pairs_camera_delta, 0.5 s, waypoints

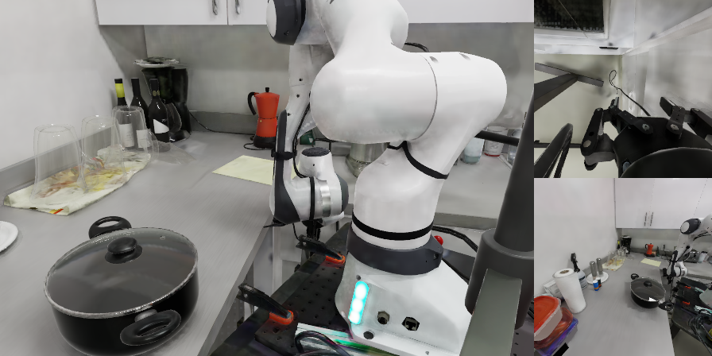R 139 211 1096, 6 81 58, 24 -57 78, 88. Camera 491, 0 -92 -38

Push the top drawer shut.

position x=-2 y=+8 z=+3 rotation rx=+0.2 ry=-0.4 rz=+0.0 grip=+1
